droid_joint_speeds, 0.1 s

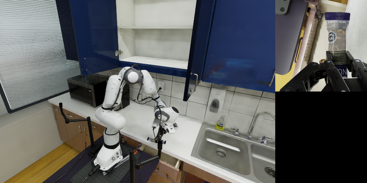R joints -8 16 -33 -142 26 133 9, 296 -236 257, -12 34 -93, 96 26 -2, 28. Camera -631 -622 1138, 78 49 -39, 53 -85 0

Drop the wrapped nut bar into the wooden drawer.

[-0.39, 0.36, -0.01, 0.22, 0.35, 0.01, -0.21, 1.00]
